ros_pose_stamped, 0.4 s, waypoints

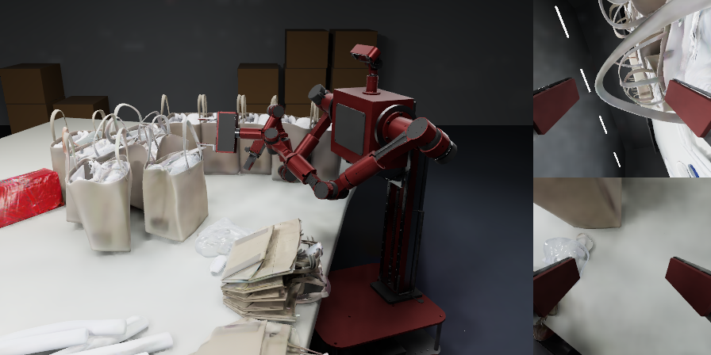R 417 -318 212, 55 9 -83, -38 -86 -34, 92. L 650 -195 428, 84 -54 -1, 15 26 -95, 92. Camera 1041 1609 900, -33 -88 -34, -94 35 0
right_pose: {position: {x: 0.4168, y: -0.3180, z: 0.2124}, orientation: {x: -0.927, y: 0.237, z: -0.265, w: 0.117}}
right_gripper: {position: 0.0918}
left_pose: {position: {x: 0.6497, y: -0.1950, z: 0.4281}, orientation: {x: -0.243, y: 0.668, z: -0.557, w: 0.429}}
left_gripper: {position: 0.0920}

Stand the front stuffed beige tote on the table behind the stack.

right_pose: {position: {x: 0.4166, y: -0.3179, z: 0.2126}, orientation: {x: -0.927, y: 0.237, z: -0.265, w: 0.117}}
right_gripper: {position: 0.0920}
left_pose: {position: {x: 0.7005, y: -0.2280, z: 0.4269}, orientation: {x: -0.250, y: 0.666, z: -0.554, w: 0.433}}
